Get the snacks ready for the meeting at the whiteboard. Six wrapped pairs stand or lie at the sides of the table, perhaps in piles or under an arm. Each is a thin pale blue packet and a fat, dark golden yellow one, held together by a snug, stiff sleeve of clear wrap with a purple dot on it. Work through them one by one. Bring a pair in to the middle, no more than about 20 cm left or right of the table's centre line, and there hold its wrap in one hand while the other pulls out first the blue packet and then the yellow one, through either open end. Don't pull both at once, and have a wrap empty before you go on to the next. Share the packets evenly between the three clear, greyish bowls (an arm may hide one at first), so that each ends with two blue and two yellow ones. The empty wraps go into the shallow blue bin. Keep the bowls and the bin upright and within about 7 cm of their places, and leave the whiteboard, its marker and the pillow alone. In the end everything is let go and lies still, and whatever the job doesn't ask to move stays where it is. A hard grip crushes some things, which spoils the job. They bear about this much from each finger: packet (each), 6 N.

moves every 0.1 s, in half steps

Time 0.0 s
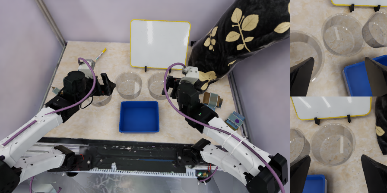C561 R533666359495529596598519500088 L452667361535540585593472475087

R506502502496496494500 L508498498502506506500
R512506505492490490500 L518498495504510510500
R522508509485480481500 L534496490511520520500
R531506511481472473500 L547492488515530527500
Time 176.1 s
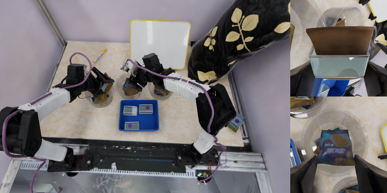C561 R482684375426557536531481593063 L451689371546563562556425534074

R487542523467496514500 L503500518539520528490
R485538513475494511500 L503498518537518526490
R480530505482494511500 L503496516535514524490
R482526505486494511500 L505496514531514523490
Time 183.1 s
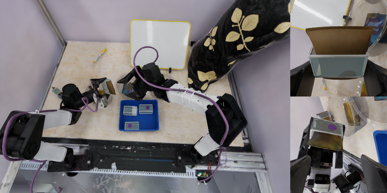C561 R472674358429555544543583465086 L452681368582511556525582448074

R482474495475534523500 L494498502
R476480505481528519500 L494500502
R471488513485524517500 L494502502
R465496522493518512500 L496504502
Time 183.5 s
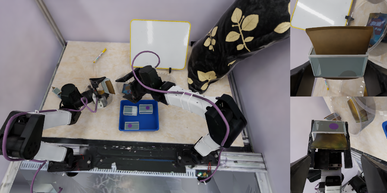C561 R469673357430555546532582452086 L452680368582509556524583450074

R461508530496512508500 L500506500
R469502527500508504500 L500508500
R467490528506506506500 L500508500
R465476526510504508500 L500508500
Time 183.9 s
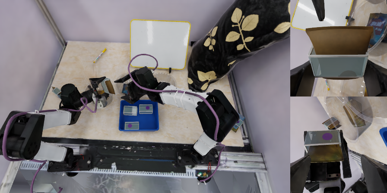C561 R466678360432557546530579446086 L452680368583509556524584451074

R463476526510504508500 L500508500
R465484522508502506500 L500508500
R469484519508502504500 L500506500
R471482517508502504500
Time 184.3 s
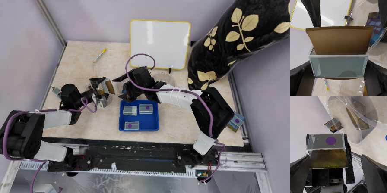C561 R463680362431556546529579447086 L452681368583510556524583450074

R471480517508502504500
R469480515508502504500
R473480515508502504500
R477480513508502504500
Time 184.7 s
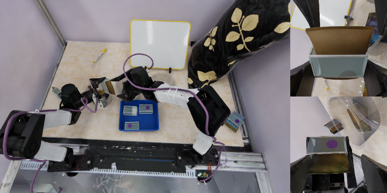C561 R461681363431556546529580447086 L452681368583510556524583450074

R482478511508502504500
R484476509508502504500
R484474509508502504500
R484474509508502504500
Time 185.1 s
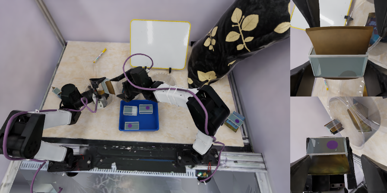C561 R460681363431556547529580447086 L452681368583510556524583450074

R484476509508502504500
R486478507506502504500
R492488504
R498498504
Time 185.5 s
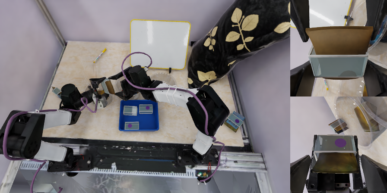C561 R458678364430553549527582450086 L452681368583510556524583450074

hold
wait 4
R498498498
R498496498
R494496494498502500500
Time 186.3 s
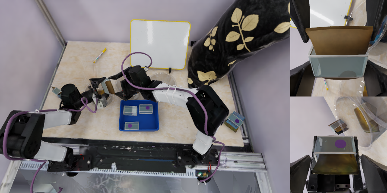C561 R458678364431553549527582449086 L452681368583510556524583450074

R490496490
R487496487
R487498485
R493502486
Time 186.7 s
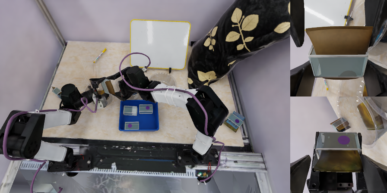C561 R456676363430552550526583450086 L452681368583510556524583450074

R495504488
R498506490496502496500
R500506492496502496500
R502506492
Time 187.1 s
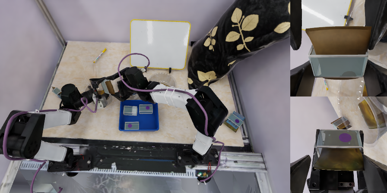C561 R455676362430552550525583449086 L452681368583510556524583450074

R504508494496500494500
R504508494496500494500
R504508494
R504508494
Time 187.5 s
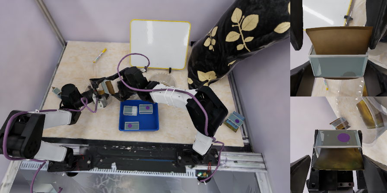C561 R455676362431553550526582448086 L452681368583510556524583450074

R502506496
hold
hold
hold
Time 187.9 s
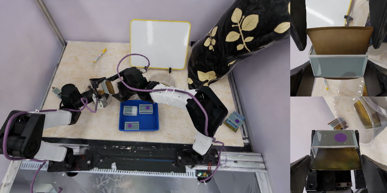C561 R455677361432555549527581448086 L452681368582510556524583450074

hold
hold
R500498500502500502478
R500498498502500502478
R500498500502500502484
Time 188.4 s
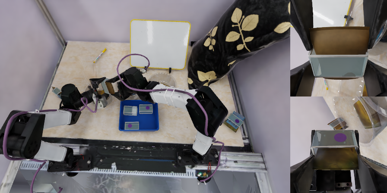C561 R455677361432555549527581447069 L452681368582510556524583450074

R500498500502500502495
R502498498
hold
R504496496
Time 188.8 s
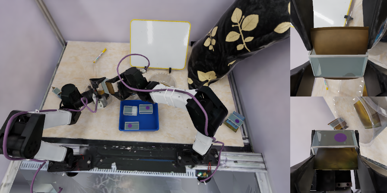C561 R455677361432555549527581448068 L452681368582510556524583450074

R508494494502500502507
R514490489 L498502502
R517486487 L496502504500498502490
R521482483 L492504506
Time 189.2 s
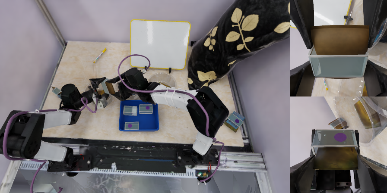C561 R456677361432553550526582448068 L452681368583510555524583450074

R523480483 L490506508498494502490
R523480481 L488508511498494502490
R525480481 L485510513496492504490
R525480479 L485512513496492504490
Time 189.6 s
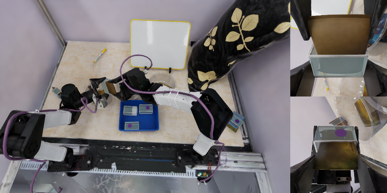C561 R458675360432553551526582449068 L452681368583510555523583450074

R527480479 L481514515496490504490
R527478479 L479514517496490504490
R525478481 L477516517494488504490
R529478479 L475518519494488504490
